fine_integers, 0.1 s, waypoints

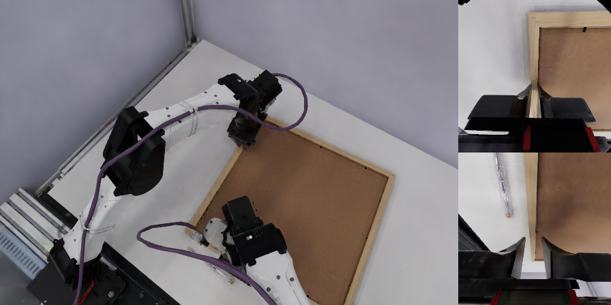R 230 -23 44, 1 6 -100, 100 7 1, 39. L 492 187 27, 26 2 -96, 8 -100 0, 15. Camera 137 -6 756, 37 26 -89, 57 -82 0
22955,-2323,4364,-21142,-22754,-763,3932,49193,18684,2721,-31032,-1229,-4195,1512

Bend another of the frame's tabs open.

23034,-1932,2068,-21097,-22707,-314,3970,47540,18971,248,-30989,-1128,-2919,0
